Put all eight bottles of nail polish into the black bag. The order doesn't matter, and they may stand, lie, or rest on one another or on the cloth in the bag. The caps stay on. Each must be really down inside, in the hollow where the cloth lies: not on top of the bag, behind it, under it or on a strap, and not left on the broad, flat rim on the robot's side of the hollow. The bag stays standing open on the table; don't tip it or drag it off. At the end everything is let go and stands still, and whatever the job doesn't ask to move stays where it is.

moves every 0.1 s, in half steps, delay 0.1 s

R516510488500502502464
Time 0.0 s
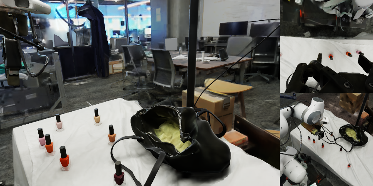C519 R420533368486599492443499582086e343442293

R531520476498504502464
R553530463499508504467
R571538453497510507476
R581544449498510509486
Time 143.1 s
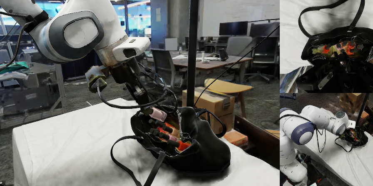C519 R505560382539591512473499596017e394443326

R516506509
R509504504
R504500501
hold
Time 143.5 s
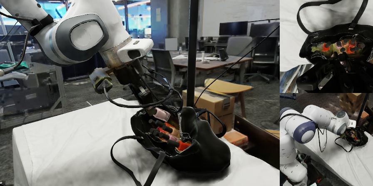C519 R507562383540591512471501596017e396444328

R498496498
R496496499
R494496499
R494498499
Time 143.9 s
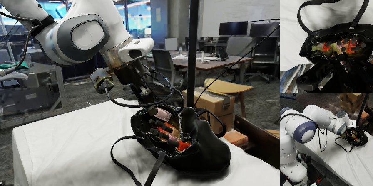C519 R508561383540591511471501596017e396444328

R494498499
R496498499
R495498497
R495498497
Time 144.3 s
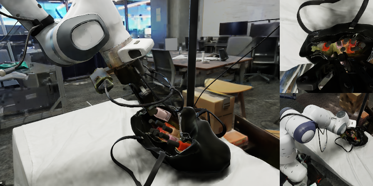C519 R508561383540591512471501596017e396445329

R495498497
R500518500501500504490
R502538502499500506490
R513562505498500511490
R525582511497500513490
R540586515497498513490
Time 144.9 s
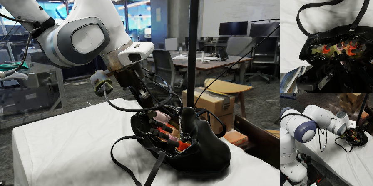C519 R507565383539592511472500596017e398446330

R552582519498498511490
R547562518499498506490
R548550520
R544542521
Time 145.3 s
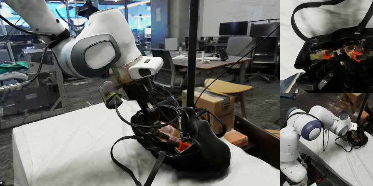C519 R512574384535593509472501596017e405450335

R539534520
R537532518
R535530517
R535528517
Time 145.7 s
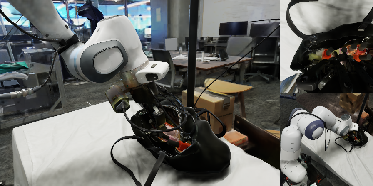C519 R516577385535593509473501596017e408454337

R530526516
R528526514
R528526514
R529526512
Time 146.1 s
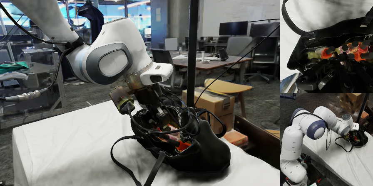C519 R518579386536593509472501596017e410456338

R525526509
R518524508
R512520509501498506490
R509516510501498506490
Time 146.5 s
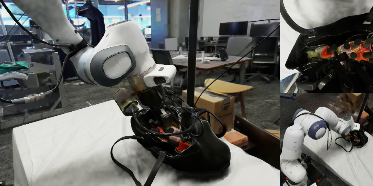C519 R521580387536593509472501596017e412457339

R508516508501498506490
R507514505
R505510503
R502508500
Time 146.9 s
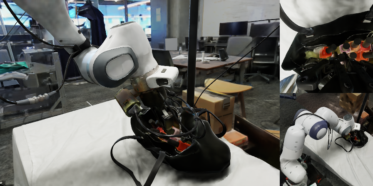C519 R522581388534593510472500596017e414458339

R498504498
R496502499
R496500499
R495500497
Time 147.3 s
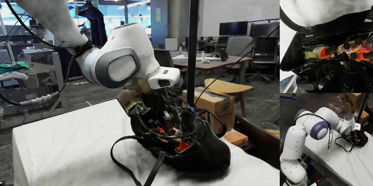C519 R522582388534594510471500596017e414459339

R497500497
R497500497
R497500497
R497498497
R497498497
R497498497
R498498498500500500514
R498498498500500500507
R498498498500500500507
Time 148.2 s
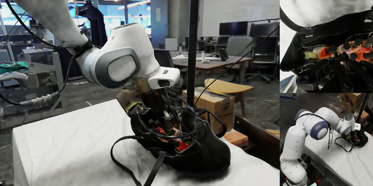C519 R522582388534594510472500596020e414459339

R498498498
hold
R498496500
R498496502
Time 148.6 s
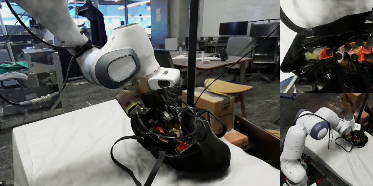C519 R522582388533594510472500596024e414459339

R498496502
R498496502
hold
R490480500
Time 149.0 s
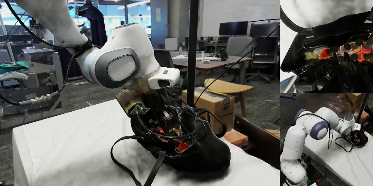C519 R522582388533594510472500596024e414459339

R482464500
R465442498500500500540
R450426497500500500540
R439422494500488498540
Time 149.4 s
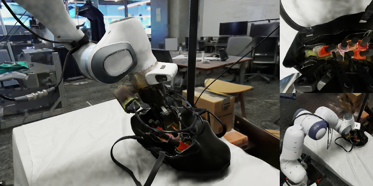C519 R520577388534593511471499596031e411456337

R432424491499478496540
R432430489499468494540
R434436491501462494533
R444444490501466494523
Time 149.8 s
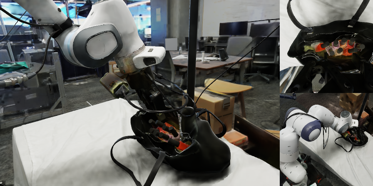C519 R511566389534593515461499592067e402448332

R457450489503472493514
R473466492501482496505
R487482495502490498500
R498494498
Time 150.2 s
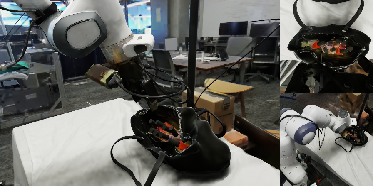C519 R504559388534592521448500586086e396444326

hold
R506502501
R506502501
R506502501
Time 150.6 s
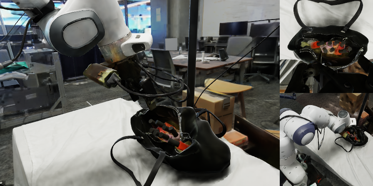C519 R504558387533592521447500585086e395443325

R507502503
R507502503
R505502503
R505502503
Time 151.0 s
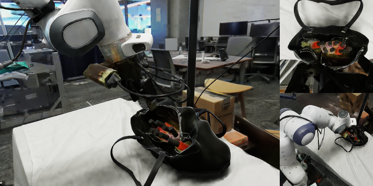C519 R504558387534592521447500585086e395443325

R505502503
R505502503
R505502503
R505502503
R505500503
R502500502
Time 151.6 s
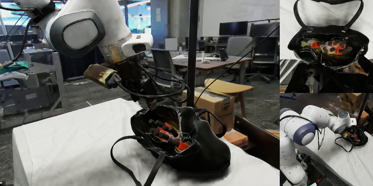C519 R504559387534592521447500585086e395443325

hold
hold
hold
hold
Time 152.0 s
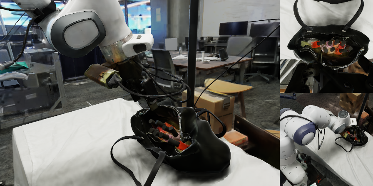C519 R504559388534592521447500585086e395443325

hold
hold
hold
hold
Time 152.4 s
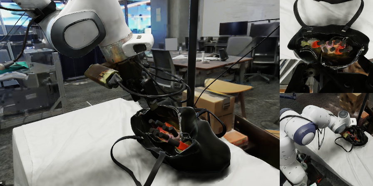C519 R504559388534592521447500585086e395443325

hold
hold
hold
hold
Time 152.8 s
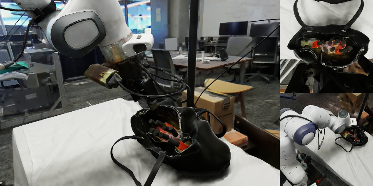C519 R504559388534592521447500585086e395443325

done
